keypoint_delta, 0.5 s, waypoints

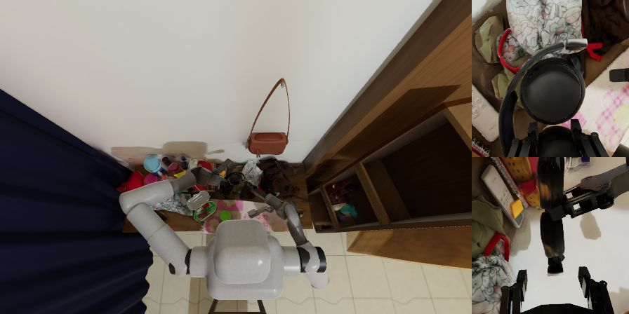R 49 1135 278, -72 35 60, -27 -94 22, 61. L -56 1155 295, 48 87 9, 73 -34 -60, 38. Camera 1323, -2 93 37, 100 2 0

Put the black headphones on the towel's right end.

R445522546503510498498489503 L500500500492504506508496494
